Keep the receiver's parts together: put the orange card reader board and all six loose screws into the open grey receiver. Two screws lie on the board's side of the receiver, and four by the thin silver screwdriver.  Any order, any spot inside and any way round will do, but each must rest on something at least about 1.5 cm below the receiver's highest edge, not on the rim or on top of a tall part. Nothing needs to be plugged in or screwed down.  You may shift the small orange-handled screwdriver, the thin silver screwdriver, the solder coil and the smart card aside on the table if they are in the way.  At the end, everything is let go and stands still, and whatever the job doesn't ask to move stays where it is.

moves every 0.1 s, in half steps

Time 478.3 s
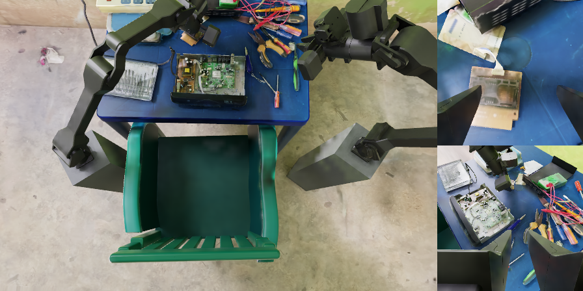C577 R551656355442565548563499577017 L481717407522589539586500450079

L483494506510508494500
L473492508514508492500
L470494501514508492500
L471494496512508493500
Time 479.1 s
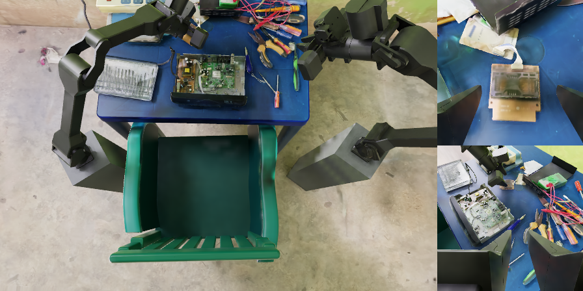C577 R551656355442565548563499577017 L474715407532582547582500443079

hold
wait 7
L504516505500502500500
L509544518500504500500
L510550522
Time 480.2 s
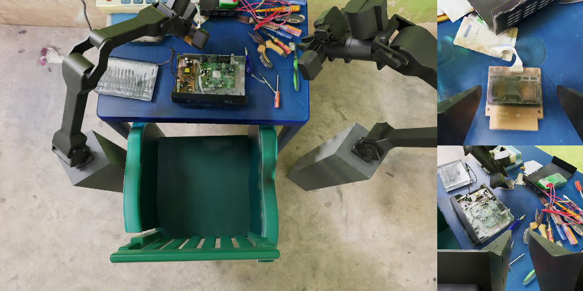C577 R551656355442565548563499577017 L475720409533582546582500442079

L505530513
L501506504
hold
hold
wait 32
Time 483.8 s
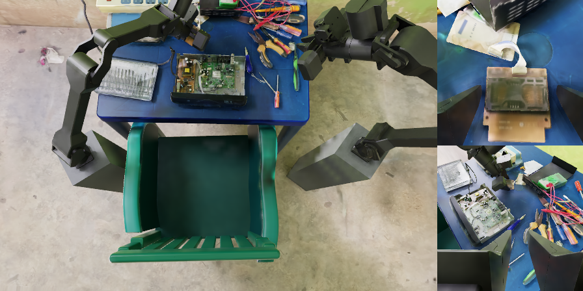C577 R551656355442565548563499577017 L475722410533582546582500442079

L501500502500502500460
L501500502500502500460
L500498500501500502460
L499500498498500501460
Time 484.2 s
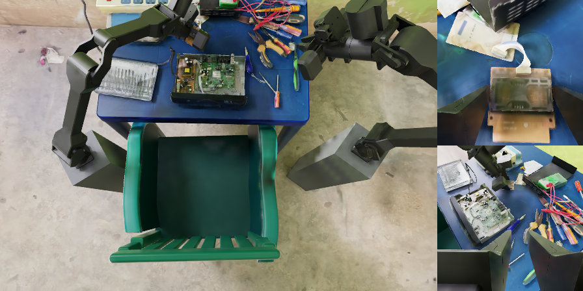C577 R551656355442565548563499577017 L476722410533582546581500441062

L500500500500500500460
L501498502500500500460
L497490497
L495478491
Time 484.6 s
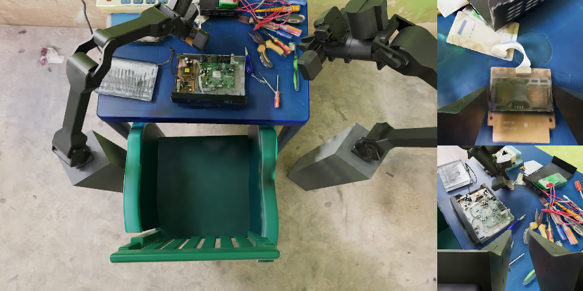C577 R551656355442565548563499577017 L475721410533583545581500441062

L492474490
L496484495
L499496498
hold
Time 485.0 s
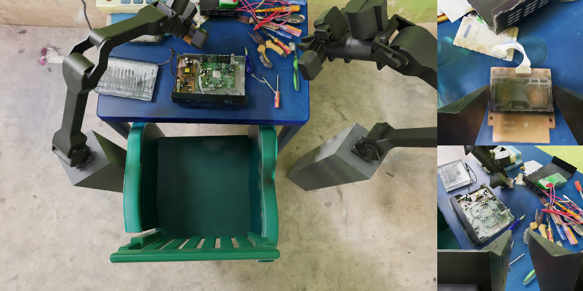C577 R551656355442565548563499577017 L475718409533583546581500441062

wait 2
L513492489500508500490
L540474459499528503490
L567452423498552505490
L582438400498564505490
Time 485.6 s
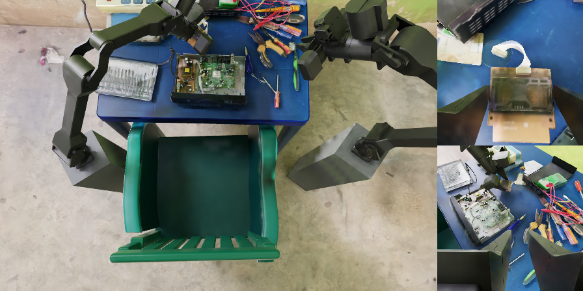C577 R551656355442565548563499577017 L484712399541584536565500424062

L572440402499560503490
L544458432501542502490
L516482470500518500490
L502496495
